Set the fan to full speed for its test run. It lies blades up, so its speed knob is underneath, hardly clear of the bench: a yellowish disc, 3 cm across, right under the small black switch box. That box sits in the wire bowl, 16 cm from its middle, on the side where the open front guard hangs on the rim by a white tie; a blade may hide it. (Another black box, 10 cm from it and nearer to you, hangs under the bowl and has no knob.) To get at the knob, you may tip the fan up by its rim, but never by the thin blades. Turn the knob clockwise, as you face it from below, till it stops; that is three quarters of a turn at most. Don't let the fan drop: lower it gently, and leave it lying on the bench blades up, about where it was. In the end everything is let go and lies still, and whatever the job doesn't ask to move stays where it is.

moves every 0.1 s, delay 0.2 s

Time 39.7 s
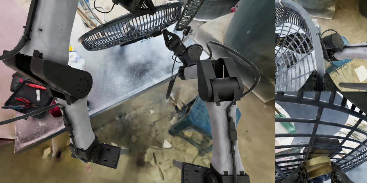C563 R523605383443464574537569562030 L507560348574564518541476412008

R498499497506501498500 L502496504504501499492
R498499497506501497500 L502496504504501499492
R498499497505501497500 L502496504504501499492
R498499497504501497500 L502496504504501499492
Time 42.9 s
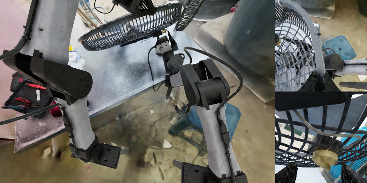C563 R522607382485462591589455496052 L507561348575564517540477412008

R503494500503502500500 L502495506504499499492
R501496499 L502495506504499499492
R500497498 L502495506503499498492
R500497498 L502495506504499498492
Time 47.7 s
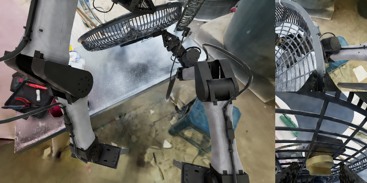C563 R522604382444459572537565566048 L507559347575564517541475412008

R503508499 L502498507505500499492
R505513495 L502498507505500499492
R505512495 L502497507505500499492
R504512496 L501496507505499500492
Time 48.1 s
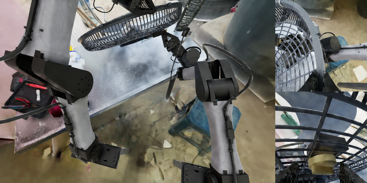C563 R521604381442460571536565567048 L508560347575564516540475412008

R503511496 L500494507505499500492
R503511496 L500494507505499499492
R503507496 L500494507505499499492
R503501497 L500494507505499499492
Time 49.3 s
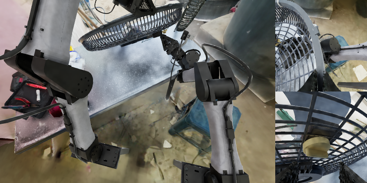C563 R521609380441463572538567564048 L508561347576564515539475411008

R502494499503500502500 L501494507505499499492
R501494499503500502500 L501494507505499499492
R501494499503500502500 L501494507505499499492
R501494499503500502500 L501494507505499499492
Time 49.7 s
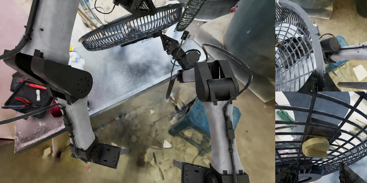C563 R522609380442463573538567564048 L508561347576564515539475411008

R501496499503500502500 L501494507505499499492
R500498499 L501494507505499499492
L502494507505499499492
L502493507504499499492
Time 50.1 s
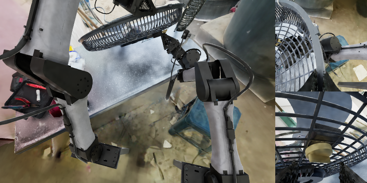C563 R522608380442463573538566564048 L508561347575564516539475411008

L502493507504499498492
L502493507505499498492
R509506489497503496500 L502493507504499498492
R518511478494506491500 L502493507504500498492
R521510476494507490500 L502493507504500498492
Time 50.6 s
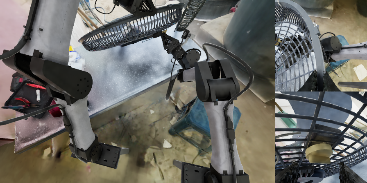C563 R522608380442463573538567564048 L508561347575564516540476411008

R523504475495508487500 L503493507504500498492
R521505472495508486500 L503493507504500498492
R517509474493507486500 L503493507504500498492
R518511475491507486500 L504493507504501497492
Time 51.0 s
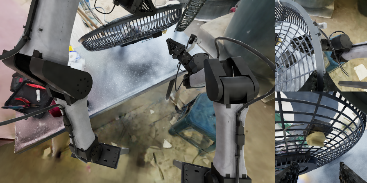C563 R530610371446475580549568554048 L507561347574565516540476412008

R521515474488508485500 L505494507504501497492
R519521478486508487500 L505494506504501497492
R520524478482509487500 L505499501506501497492
R521531477478510487500 L505503496507501497492
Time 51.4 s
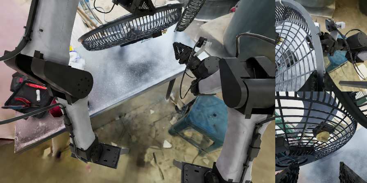C563 R536606360450481585563560550048 L507561347574566517541477412008

R519536478476509489500 L505506495508501498492
R521534477475509488500 L503509492509500498492
R521536474474510488500 L502513490511500499492
R518539474473509490500 L501513490511500499492
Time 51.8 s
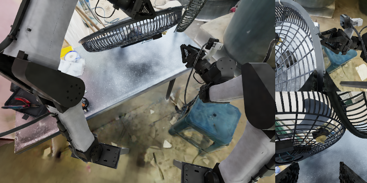C563 R543601351458490590575553541048 L507563345574565518540478411008

R518538471473509489500 L499516490512501499492
R519540468471510489500 L497519490513503499492
R517542469471509490500 L497518491514503499492
R517540466473507493500 L496522492515505499492
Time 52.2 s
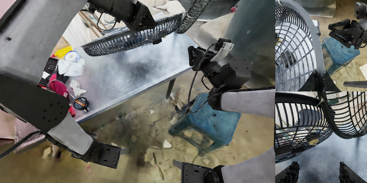C563 R549598342468501595585545528048 L507568340574564520539483409008

R516542463474506495500 L494526494517506499493
R514546464474504497500 L494525497517507499493
R512541462477502499500 L492530500519509499493
R511537461479500502500 L490534502520511499493
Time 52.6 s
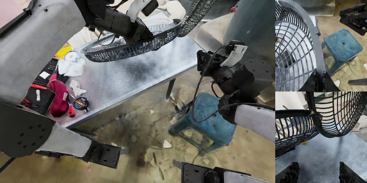C563 R555595332478510597591538517048 L505575334575563521535489407008

R508537462479498503500 L491533503520512499493
R499538474480496505500 L491537504521514499493
R491540486481494506500 L491542505521516499493
R488545492481494507500 L492541504521516499493
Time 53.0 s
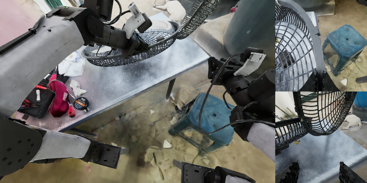C563 R563592322485514598593534509048 L501584332576561522530497405008

R489544493481495506500 L491542504521518499493
R490541493482495506500 L491544505521520498493
R491540494482495506500 L492545506521522497493
R492537494484496506500 L491549508522524497493
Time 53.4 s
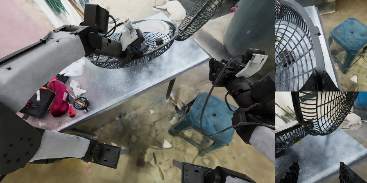C563 R562593321484516597593535510048 L495594333577560523523508403008

R494533495486497505500 L491552508523525496493
R496526496488499504500 L497544502520523495493
R498519496491499503500 L502544494520520494492
R499513497494500502500 L505543487520518493492
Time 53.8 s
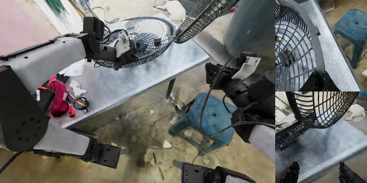C563 R560599320480523595592538510048 L488604338579558521511520403008

R499508498496500501500 L512544477519514493492
R500504499 L515543473518510493492
L517536472515508494492
L519527471512506495492
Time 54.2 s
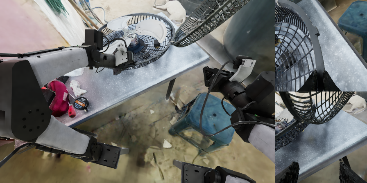C563 R560603319479529593591541508048 L486614338581554524506534406008

R501497501 L520520471509505495492
R501497501 L520517470507505496492
R501497501 L519515470505506496492
R501497501 L518514469504506496492
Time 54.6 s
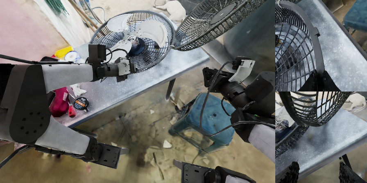C563 R560604319478530593591541508048 L487621336581550532508544411008

R501497501 L517515468504506496492
R501497501 L516516466504507496492
R501497501 L516517466504507497492
R501497501 L515517466502508497492
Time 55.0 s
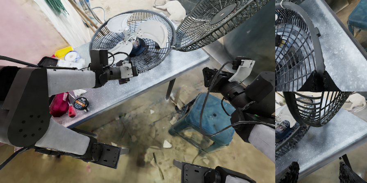C563 R560604319478530593591541508048 L489622335580547537511549414009

R501497501 L513517467500508498491
R501497501 L512517468498508499491
R501497501 L511517468498508499491
R500497501 L511517468498508499491
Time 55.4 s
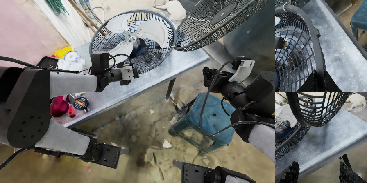C563 R560604319478530593591541508048 L490622335580544539512553416009

R501497501 L511517468498508499491
R501497501 L510517469497508499491
R501497501 L508516471496508499491
R500497501 L506514474495507499491
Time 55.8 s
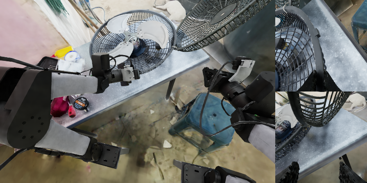C563 R560604319478530593591541508048 L491622334581544540512554417009

R500498501 L505513478495506499491
R500497501 L503512480494506499491
R501497501 L503511482494505499491
R500497501 L503510484494505499491
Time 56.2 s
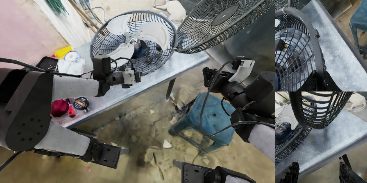C563 R560604319478530593591541508048 L492623331581543540510556418010

R500498501 L503509485494505499491
L503508487494504499491
L503508487493504499491
L503508487493504499491
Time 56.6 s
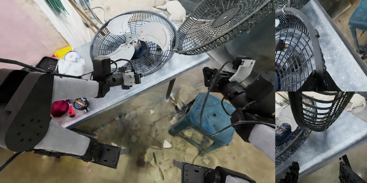C563 R560603319478529593591541508048 L492624330581543539509557418010

L503508487493504499491
L503508487494504499491
L503508487494504499491
L503508487494504499491
L503507488493504499491
L503507488493504498491
L503507488493504498491
L503507488493504499491
L503507488493504499491
L503507488493504498491
L503507488493504498491
L505506486493507499491
L507506485493510499491
L509505483493513499491
L511505482493516499491
L513504480493519498491
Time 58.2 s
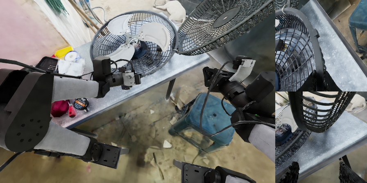C563 R560603319479529593591541508048 L492624330581543539509557418010

L515504479493520498491
L514504480494519497490
L514504480494517496490
L513504481494515495490
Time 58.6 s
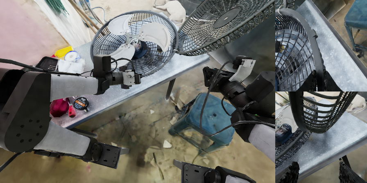C563 R560603319479529593591541508048 L492624330582546534503556417010

L513505481494515495490
L513504482495514495490
L513504482494514495490
L513504483494513495490
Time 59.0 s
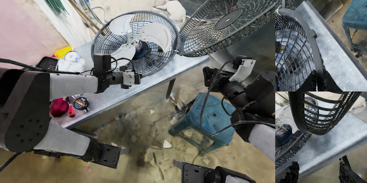C563 R560603319479529593591541508048 L492624329582547532501556417010

L513505483494513495490
L513505483494513495490
L513505483494513495490
L513505483494513495490
L513504483494513495490
L513504483494513495490
L513505483494513495490
L513505483494513495490
L500500500500500500490
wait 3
L501501499500501500522
L501501499500501500522
L498504500497498501517
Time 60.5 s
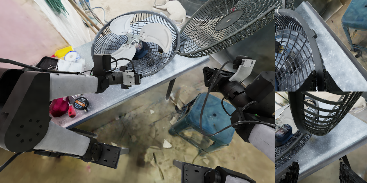C563 R560603319479529593591541508048 L493623329583546531499557418012

L481525510485486506500
L477535514481482509500
L479535512481483509500
L476528505481485509500
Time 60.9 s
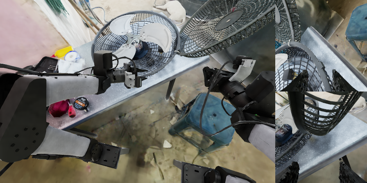C563 R560603319479529593591541508048 L498614326591534524493570429031

L472518499483486509500
L467503493487488508500
L466489488491491507500
L466479483494493506500
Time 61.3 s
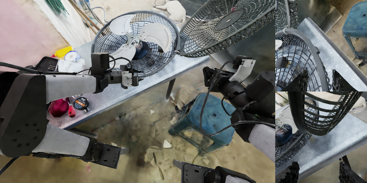C563 R560603319479529593591541508048 L493618326588539527496562421031

L467476479493496505500
L468469477493497505500
L469461477493498505500
L480474479493499505500
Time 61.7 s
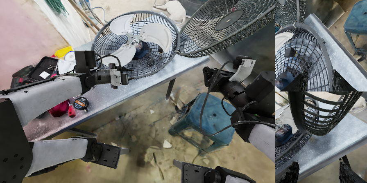C563 R560603319479529593591541508048 L483609323586540531500561421031

L490492481491499504500
L497508484489499504500
L497511488490498504500
L497508492493498504500
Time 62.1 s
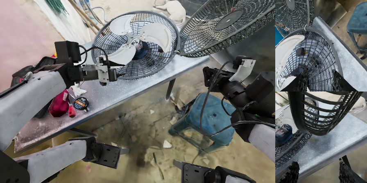C563 R560603319479529593591541508048 L477598321586540532500563422031

L496507494494497504500
L497506495495497504500
L497504497496497504500
L497503499498498503500
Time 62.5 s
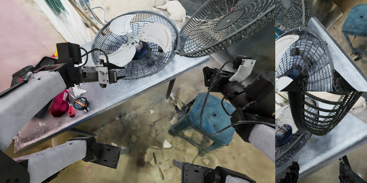C563 R560603319479529593591541508048 L477599319586542530499559419031

L498503501499498502500
L498501502
L499500502
hold
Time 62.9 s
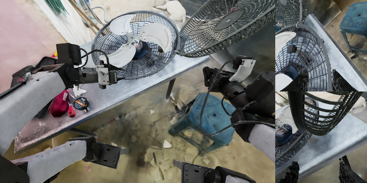C563 R560603319479529593591541508048 L476600318584545530499557418031

hold
hold
hold
hold
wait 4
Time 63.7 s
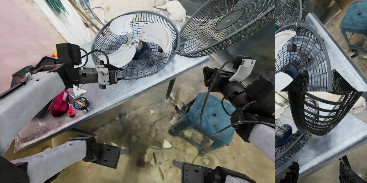C563 R560603319479529593591541508048 L476601318584545530499557418031

hold
hold
hold
hold
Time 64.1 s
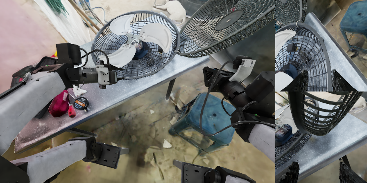C563 R560603319479529593591541508048 L476601318584545530499557418031

done
